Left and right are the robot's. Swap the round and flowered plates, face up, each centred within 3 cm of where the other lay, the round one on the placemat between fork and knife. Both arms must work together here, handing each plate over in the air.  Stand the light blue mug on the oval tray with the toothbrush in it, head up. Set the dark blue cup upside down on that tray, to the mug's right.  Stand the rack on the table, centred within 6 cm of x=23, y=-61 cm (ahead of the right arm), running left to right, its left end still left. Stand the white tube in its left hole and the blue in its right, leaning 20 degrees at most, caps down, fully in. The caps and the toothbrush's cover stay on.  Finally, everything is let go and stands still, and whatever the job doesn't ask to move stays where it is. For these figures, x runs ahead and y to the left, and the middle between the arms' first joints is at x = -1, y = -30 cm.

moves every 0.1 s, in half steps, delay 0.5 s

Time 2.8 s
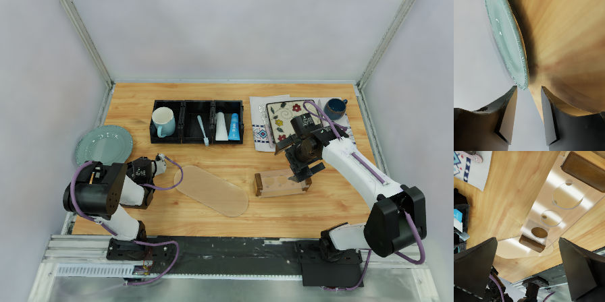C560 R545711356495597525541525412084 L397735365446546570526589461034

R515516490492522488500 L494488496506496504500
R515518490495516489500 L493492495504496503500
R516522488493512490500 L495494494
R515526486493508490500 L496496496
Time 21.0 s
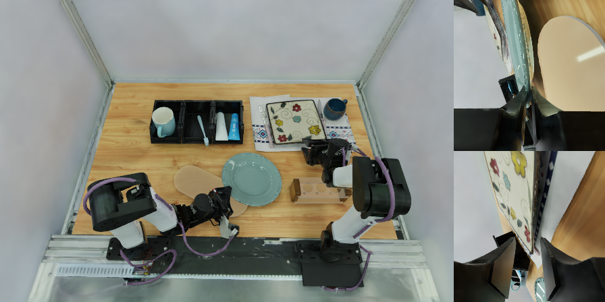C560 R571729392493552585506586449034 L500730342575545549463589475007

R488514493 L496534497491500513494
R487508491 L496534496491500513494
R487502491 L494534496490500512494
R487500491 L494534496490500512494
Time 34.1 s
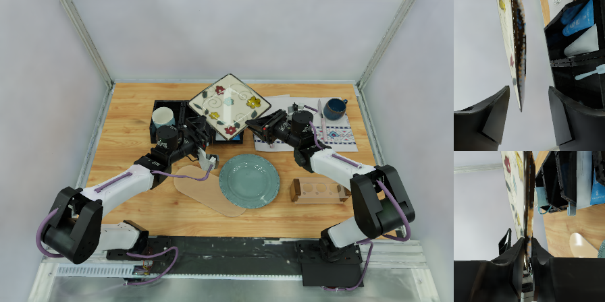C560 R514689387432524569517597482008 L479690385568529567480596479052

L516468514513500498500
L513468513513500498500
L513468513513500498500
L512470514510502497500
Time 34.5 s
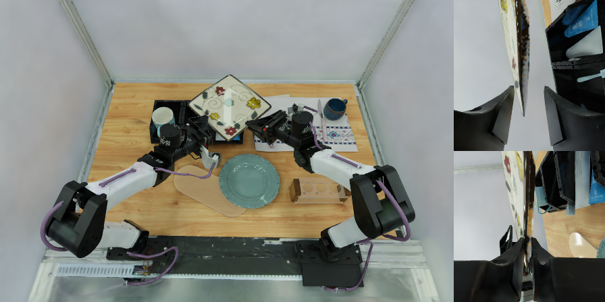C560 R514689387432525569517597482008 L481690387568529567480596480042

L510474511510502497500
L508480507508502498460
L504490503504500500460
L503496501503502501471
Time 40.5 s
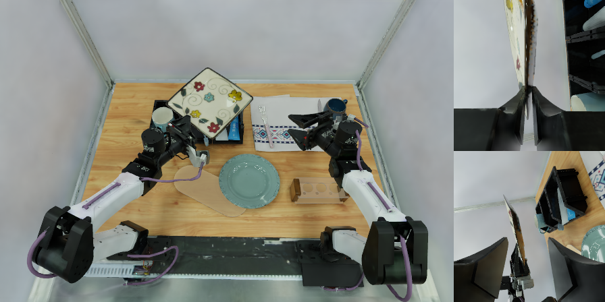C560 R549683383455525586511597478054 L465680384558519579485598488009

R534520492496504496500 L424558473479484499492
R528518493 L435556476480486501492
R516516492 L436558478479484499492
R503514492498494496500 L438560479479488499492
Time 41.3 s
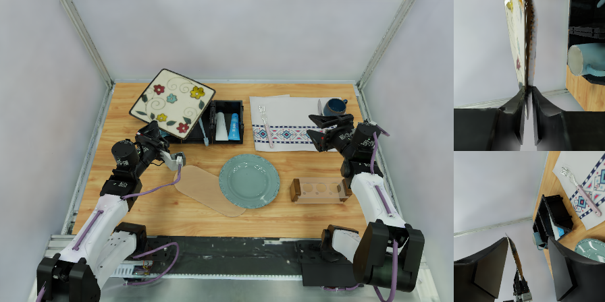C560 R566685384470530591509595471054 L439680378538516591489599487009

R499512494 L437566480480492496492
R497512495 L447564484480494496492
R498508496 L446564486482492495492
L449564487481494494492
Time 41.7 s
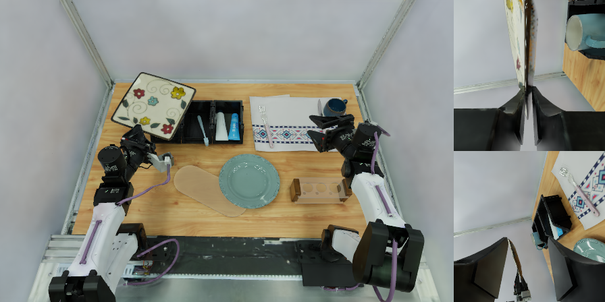C560 R566686384469530590509595471055 L426681375527517595491599485009

L440566487482494491492
L451560491484494490492
L445562493484492490492
L446562495487494491492
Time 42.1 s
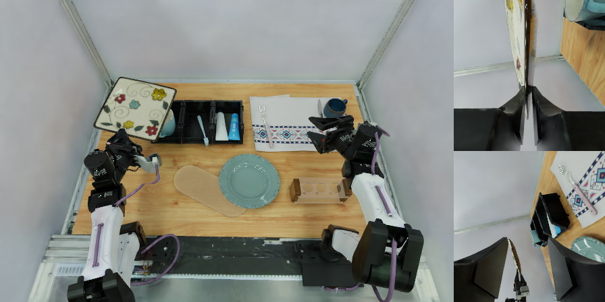C560 R565687383467531589511595471055 L414683373516518597492598483009

L437558495488492490492
L446552495489494492492
L446552495491492491492
L447554497493496490492
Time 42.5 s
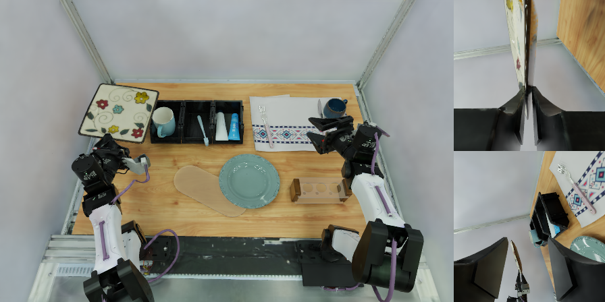C560 R565687383467531589511595471055 L402686370506520598495598480009

L443558497493494490492
L451570495493496490492
L467576496493498490492
L492578502496504491492
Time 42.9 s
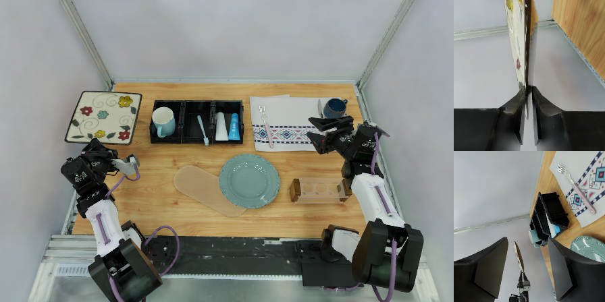C560 R565687383467531589511595471055 L390689368497522598498598478009

L507578505495508489492
L514574506496510491492
L516570505496510491492
L517568503497510490492
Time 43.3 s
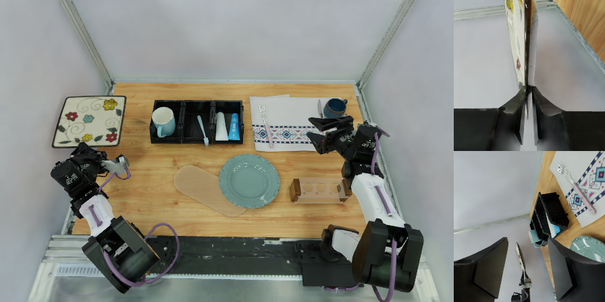C560 R565687383467531589511595471055 L380694367489522597500597478009

L519568502496510491492
L519568502496510491492
L518566500496510491492
L520564499496510491492
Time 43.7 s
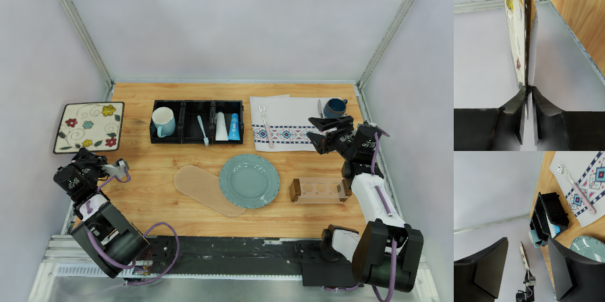C560 R565687383467531589511595471055 L378702367488523597501597477009

L521564498496508491492
L523562497496508491492
L523560497496508491492
L522560496495508489492
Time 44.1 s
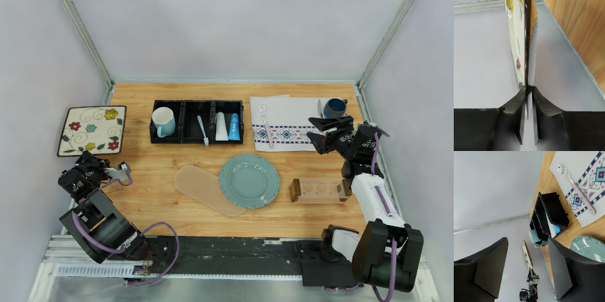C560 R565687383467531589511595471055 L378708368489523597500597477009

L522560496495508489492
L524560495495508489492
L526562494495508489492
L528562493495508489492
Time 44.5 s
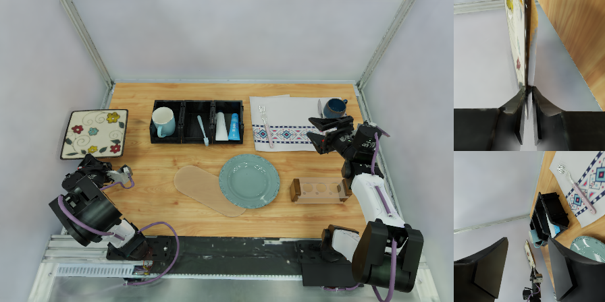C560 R565687383467531589511595471055 L378713368489523597500597477009

L528560493495508489492
L528562493492508488492
L528560493491508491492
L526542494495508494492
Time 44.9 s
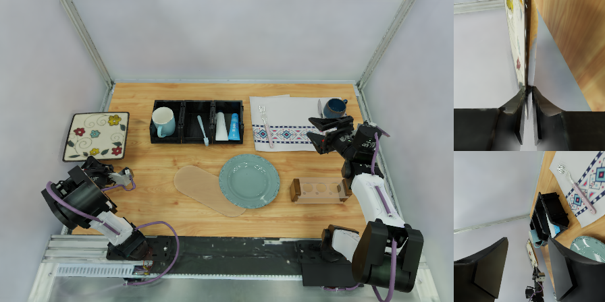C560 R565687383467531589511595471055 L377718368489523597500597477009

L522528496495508498492
L517514498497508504492
L515512499497508504492
L517518498494506501492
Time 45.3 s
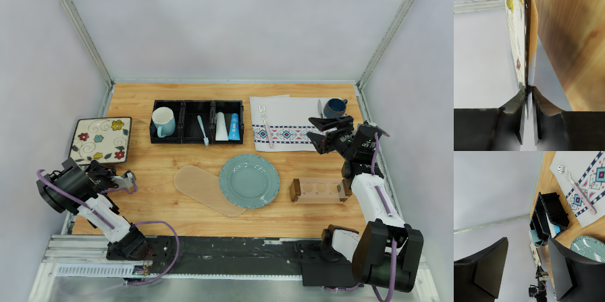C560 R565687383467531589511595471055 L378726368490527596504596473009

L517524498490506498492
L517530498488506495492
L519536497486506494492
L521542498484506490492
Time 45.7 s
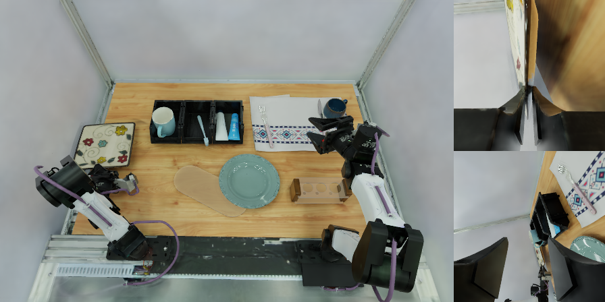C560 R565687383467531589511595471055 L378730367491530595504595470009

L522550496480506487492
L524554495477506485492
L525552492480506486492
L525546492483506484492
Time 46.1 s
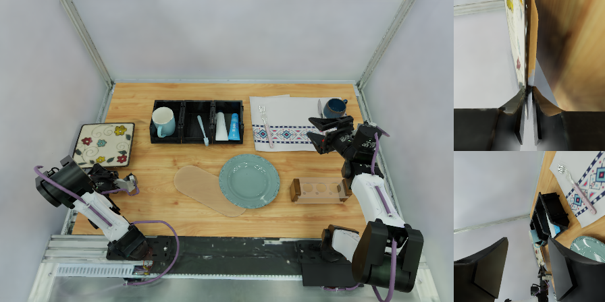C560 R565687383467531589511595471055 L378729368489530595500595470009

L527544491486506485492
L528544493485506483492
L528542493488506484492
L528542493488506484492
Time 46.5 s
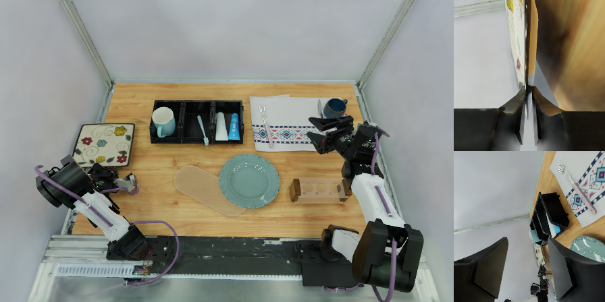C560 R565687383467531589511595471055 L377730368489533594498594467009

L526538494488506486492
L521536492488504486492
L520534490488504486492
L518534491489504487492
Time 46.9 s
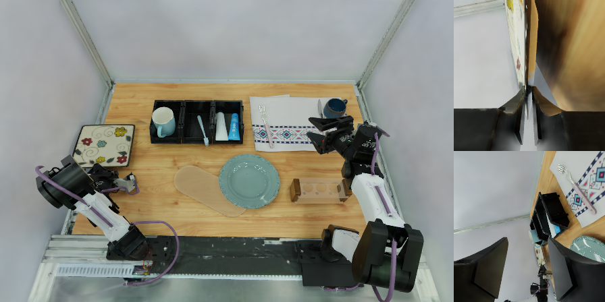C560 R565687383467531589511595471055 L377731368489534593498594466009

L516530492492504488492
L516526492492502488492
L514524493493502490492
L513522494494502492492
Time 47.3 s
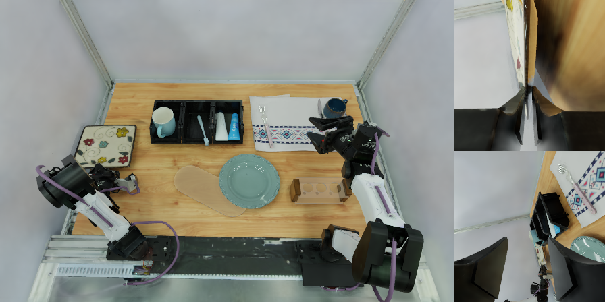C560 R565687383467531589511595471055 L378732368490535593499593464009

L511518495494502492492
L508516494495500494492
L506514495496500496492
L504510496
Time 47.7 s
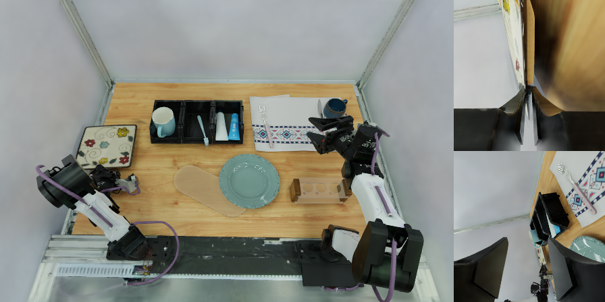C560 R565687383467531589511595471055 L379733368492537593501593463009

L502508495
L502506495
L500504496
L500504496
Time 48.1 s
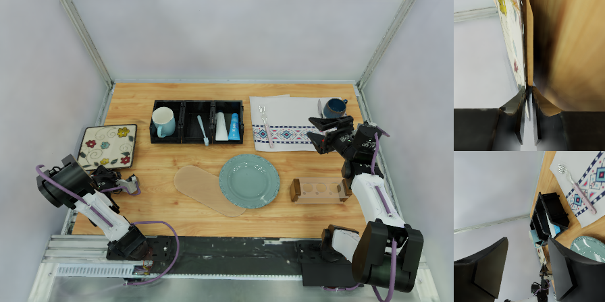C560 R565687383467531589511595471055 L380734368493538592502593462009

L500504496
L500504496
L498502496
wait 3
L497498499500498500517
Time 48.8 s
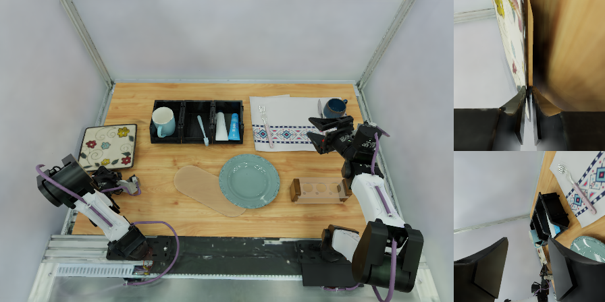C560 R565687383467531589511595471055 L381735367494539592503592461008

L497498499500498500517
L496498500500498500515
L494496501
L494496501
L494496501
L496496500
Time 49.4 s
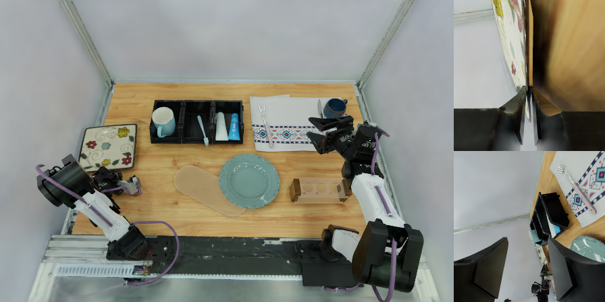C560 R565687383467531589511595471055 L381736367494539592503592461023

L496496500
L496496500
L496496493497498499500
L498496487496496497500
L499498480493496495500
L503504474489496492500
L501504470489496492500
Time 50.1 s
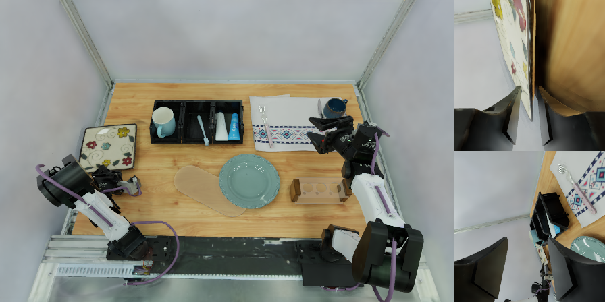C560 R565687383467531589511595471055 L381735367494539592503592461024

L506508471488498490500
L508510471488498490500
L513512471488500488500
L515514472487500487500
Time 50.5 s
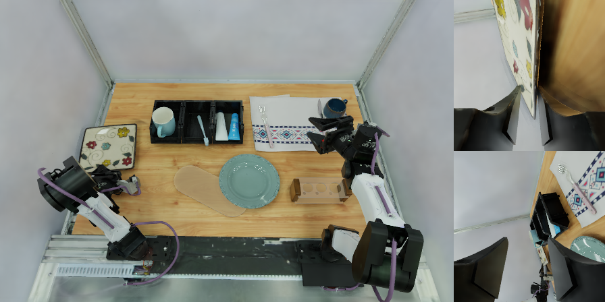C560 R565687383467531589511595471055 L381733366493540591505592460024

L517518471486500485500
L518512473485500483500
L517504476487500482500
L515486481487500482500
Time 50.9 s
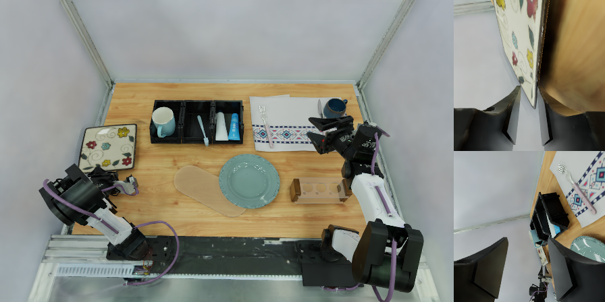C560 R565687383467531589511595471055 L379731363491543590506590458024

L512472488487500482500
L517464489484500481500
L524464486483500479500
L555480489483504479500
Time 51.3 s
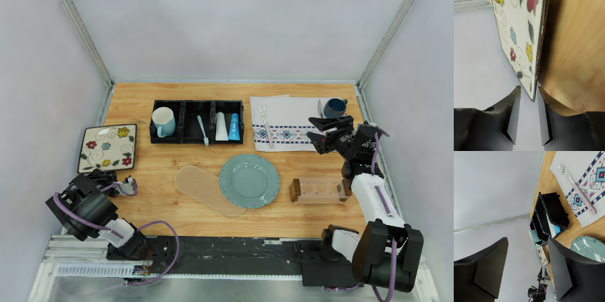C560 R565687383467531589511595471055 L380730359491547588510588454024

L579496492484506481500
L596508500487510482500
L597516501488508486500
L591526500489506487500
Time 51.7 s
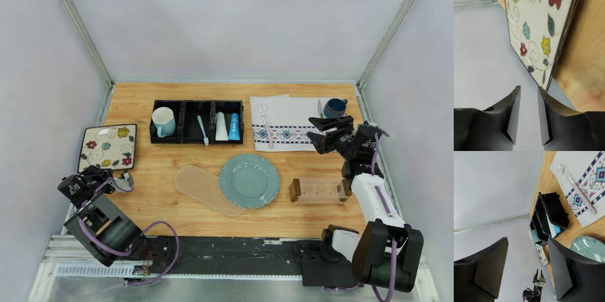C560 R565687383467531589511595471055 L380717359490547588510588454024

L587536500490504489500
L580534500491502491500
L575528503495500494500
L556524501496496496500
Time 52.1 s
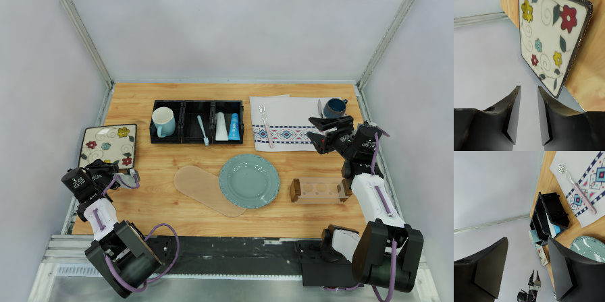C560 R565687383467531589511595471055 L392711361498546589506589454024

L555522502496496497500
L552514506497496499500
L544508507
L551504508503500501500
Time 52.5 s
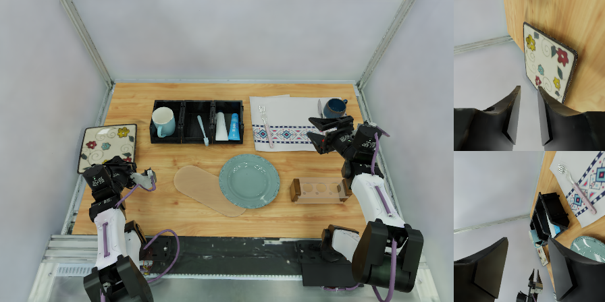C560 R565687383467531589511595471055 L408711364508545589502589455024

L552502506505500502500
L554502505505502502500
L563504500505506502509
L561506497505506502509
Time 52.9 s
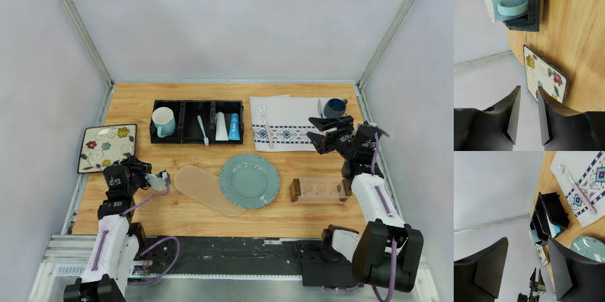C560 R565687383467531589511595471055 L422712364515546587498589454024

L569508495504510503507
L546508498
L543506492503506501500
L547504488504508498500
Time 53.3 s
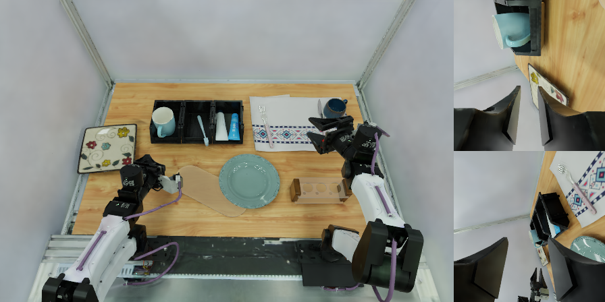C560 R565687383467531589511595471055 L433712364521544587493590456026

L568504480504518498500
L555508484504514498500
L548512481500514500500
L552516474500516500500
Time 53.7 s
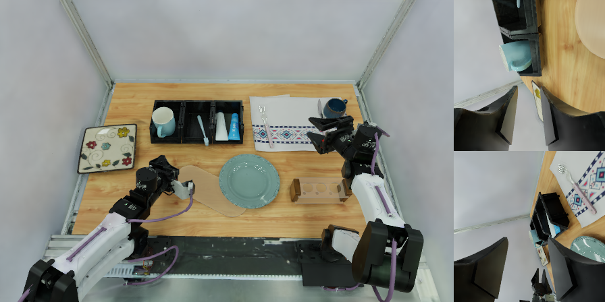C560 R565687383467531589511595471055 L443713363529545585487589457032

L563514469500522500500
L572518460498526501500
L568520462498526501500
L564518462497524499500
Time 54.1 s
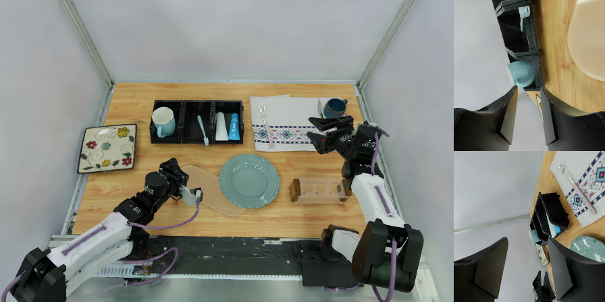C560 R565687383467531589511595471055 L454713359539544581481590460032

L566518463497526499500
L568516462499526498500
L568516462498526496500
L574514461498528496500
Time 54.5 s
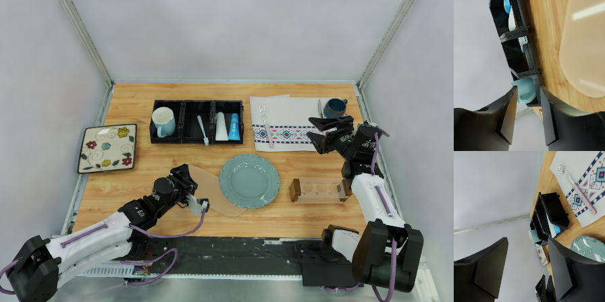C560 R565687383467531589511595471055 L466715353552545572473589464032

L574512461499530494500
L575508463499530494500
L559498475500522491500
L548504485503516492500
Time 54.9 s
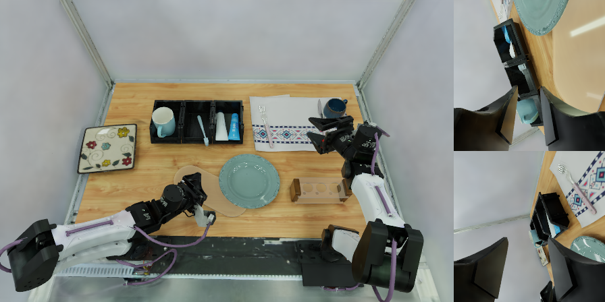C560 R565687383467531589511595471055 L476718346562548561465588467032

L543504492504512489500
L539510492505512491500
L529516495503508492500
L521512497505506491500
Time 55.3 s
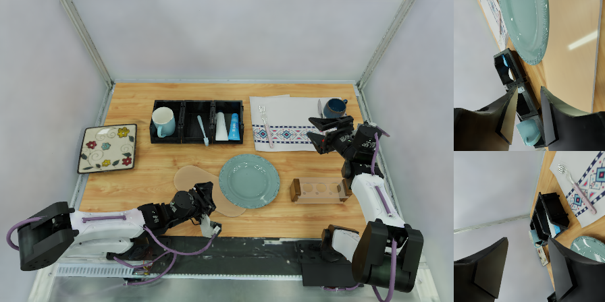C560 R565687383467531589511595471055 L485723339568553550457585469032

L517508498505504491500
L513510498505504491500
L511504499505504493500
L511504499504504494500
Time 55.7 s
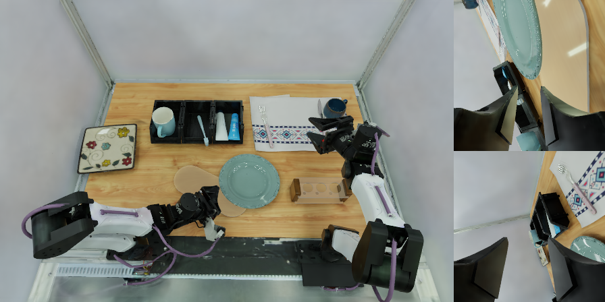C560 R565687383467531589511595471055 L489726339571553547457585470032

L509506500504502494500
L506512499
L504512498
L504504498
